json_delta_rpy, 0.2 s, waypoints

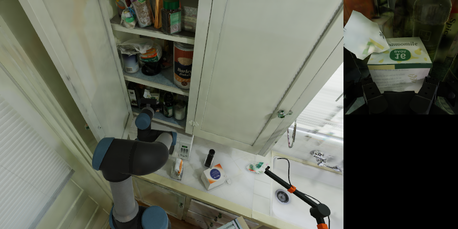R 208 635 441, 44 79 -43, 87 -49 0, 65. Camera -5 -200 1322, 25 60 -76, 93 -37 1

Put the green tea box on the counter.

{"arm": {"position": {"x": 0.2, "y": 0.2, "z": 2.9}, "rotation": {"roll": 0.3, "pitch": -0.2, "yaw": 0.1}, "grip": 0.29}}
